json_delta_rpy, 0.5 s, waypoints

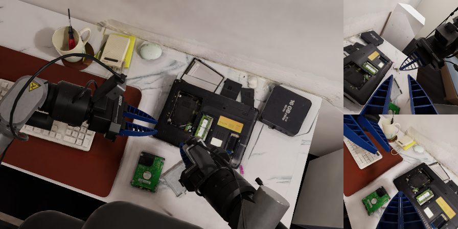R 298 -13 184, 43 64 -64, 83 -56 0, 0. L 311 74 234, 10 -94 -31, -78 -27 56, 28. Camera 144 -34 1177, 22 7 -97, 32 -95 0

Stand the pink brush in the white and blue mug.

{"right": {"position": {"x": -4.5, "y": -33.2, "z": -20.0}, "rotation": {"roll": -6.4, "pitch": 5.7, "yaw": -4.1}, "grip": 0.20}, "left": {"rotation": {"roll": 0.0, "pitch": -0.1, "yaw": -0.1}}}
